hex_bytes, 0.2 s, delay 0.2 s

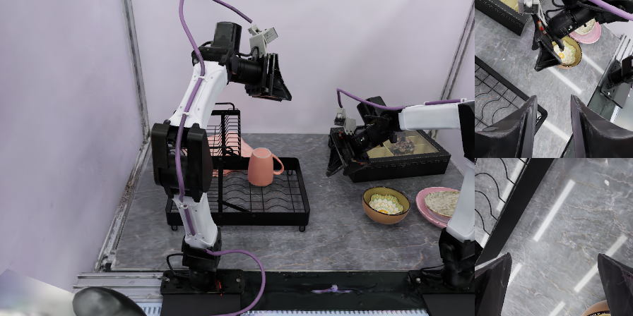R 301 669 949, -60 74 30, 75 38 55, 84. L 113 401 894, 85 34 40, 51 -40 -76, 30. Camera 790, 0 55 83, 100 0 0

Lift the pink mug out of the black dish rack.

8A97B08D78838C36F1016800800800800800800A4F
